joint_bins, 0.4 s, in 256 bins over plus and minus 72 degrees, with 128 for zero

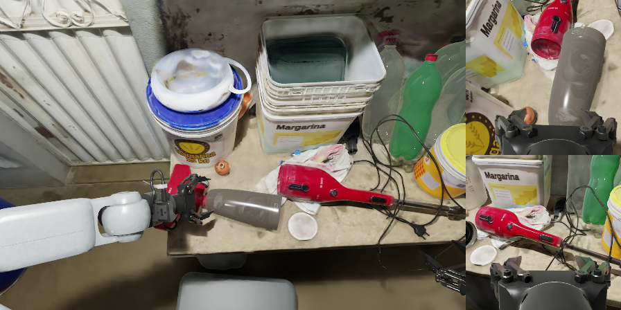R joints 42 -56 -65 123 56 -34 -51, 289 -462 205, 76 30 -58, 34 -94 -3, 89. L joints 111 29 -60 -132 -53 20 -1, 411 94 126, 48 -54 -69, -87 -16 -47, 89. Camera 114 10 925, 47 3 -88, 7 -100 0

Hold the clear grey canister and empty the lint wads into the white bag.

128 128 128 128 128 128 128 255 119 156 148 125 127 123 110 255
